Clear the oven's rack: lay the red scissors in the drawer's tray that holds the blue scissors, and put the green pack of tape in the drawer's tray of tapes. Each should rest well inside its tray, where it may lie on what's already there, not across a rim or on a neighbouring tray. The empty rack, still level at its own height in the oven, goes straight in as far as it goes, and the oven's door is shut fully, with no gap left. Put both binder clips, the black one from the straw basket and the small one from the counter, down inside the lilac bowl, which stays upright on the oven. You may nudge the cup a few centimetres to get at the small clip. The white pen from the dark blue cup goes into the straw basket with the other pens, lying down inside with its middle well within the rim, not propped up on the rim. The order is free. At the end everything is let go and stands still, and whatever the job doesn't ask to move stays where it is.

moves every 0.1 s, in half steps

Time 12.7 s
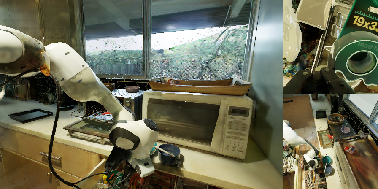C511 R477636386462591515513489598055e416495349

R556568508506500491490
R552554506506500491490
R549546506506500491490
R546540505506500491490
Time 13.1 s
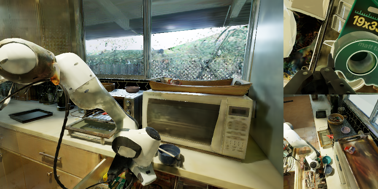C511 R478644386462591515513489598054e421501351

R545534504506500491490
R542532503506500491490
R541524502506500491490
R541522502506500491490
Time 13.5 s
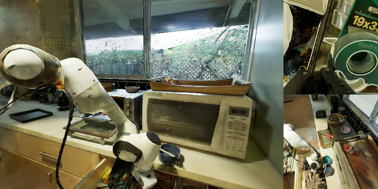C511 R479648387462591515514489598054e422504352

R540520503506500491490
R538520501506500491490
R538520501506500491490
R537520500506500491490
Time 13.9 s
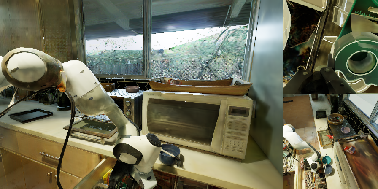C511 R479650387462591516514489598054e423505352

R537516500506500491490
R534512499504498492490
R534512499504498492490
R533512500504498492490
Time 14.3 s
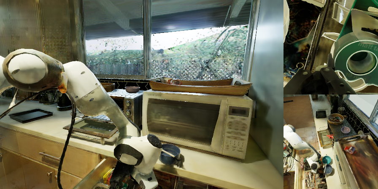C511 R481651387463592516513488598054e424506352

R529510498502500493528
R520506500502500496528
R513500500502500496528
R505498504502500499521
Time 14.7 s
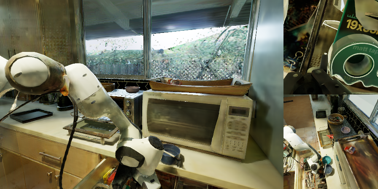C511 R484653387465592517513486598074e425507352

R501494502502500499513
R498494501
R497494500
R496494498
R496496498
R496496498
R496496498
R496496498
R496496498
R496496498
R496496498
R496496498
R496496498
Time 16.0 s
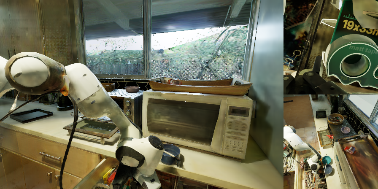C511 R484653387466592518512486598082e425507352

R496496498
hold
hold
hold
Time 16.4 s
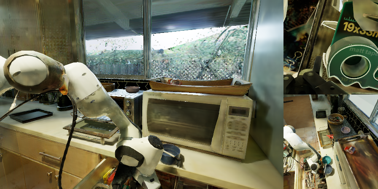C511 R484652387466592518513486598082e425507352

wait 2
R509480496
R518458491
R522414486497502500495
R520376480496504498495
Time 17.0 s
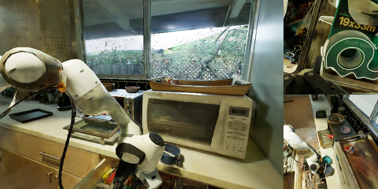C511 R487647387468593519513484598079e423503350

R500346480489508496484
R478330481485512494489
R458326484484516492479
R445328486483516490488
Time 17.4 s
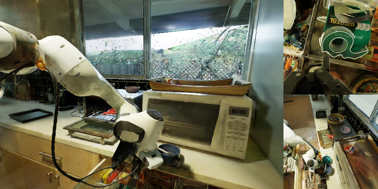C511 R488623386474595518517486598061e413490345

R441332484483518490478
R442334483483518490487
R448342501482520489478
R456348521480524487486
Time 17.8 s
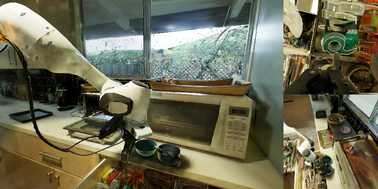C511 R483599387482597514524490597040e398478336

R469396548482522489488
R484440569483520490493
R497480580483518490500
R508504561484514495500
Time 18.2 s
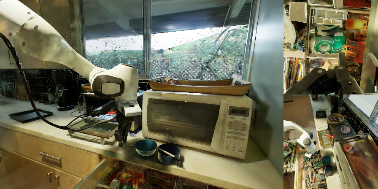C511 R478587396489599511531493595030e390474333

R523514568484512492500
R536520578486514491500
R543524590484514489500
R540524580486512491500
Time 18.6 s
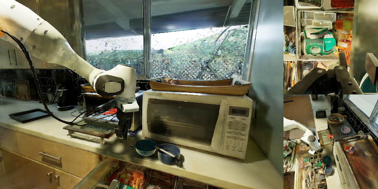C511 R478588406492599508536495593030e392476338

R540526583486510491500
R540524577486510491500
R540520573487510490500
R538518567488510491500
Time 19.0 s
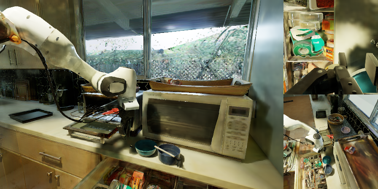C511 R480590416495600506539497592030e395480344

R534518559488510491500
R532514543490508493500
R529514536490506493500
R527512532491506494500
